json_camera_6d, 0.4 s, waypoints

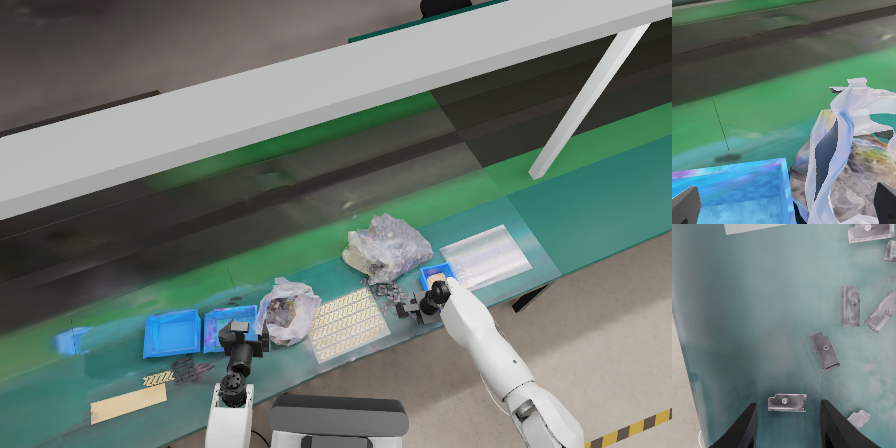R 258 298 1452, -27 52 81, -22 -85 47, 33. L -247 281 1280, 2 -62 78, 100 4 0, 89. Camera 1430, 1 -49 -87
{"right": {"position": [0.258, 0.298, 1.452], "rotation": [-0.938, 0.055, -0.343, -0.222, -0.855, 0.469], "gripper": 0.033}, "left": {"position": [-0.247, 0.281, 1.280], "rotation": [0.033, -0.784, -0.620, 0.999, 0.040, 0.004], "gripper": 0.089}}

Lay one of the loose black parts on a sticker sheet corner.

{"right": {"position": [0.255, 0.308, 1.462], "rotation": [-0.937, 0.054, -0.344, -0.223, -0.853, 0.472], "gripper": 0.033}, "left": {"position": [-0.248, 0.279, 1.278], "rotation": [0.033, -0.784, -0.620, 0.999, 0.040, 0.004], "gripper": 0.089}}
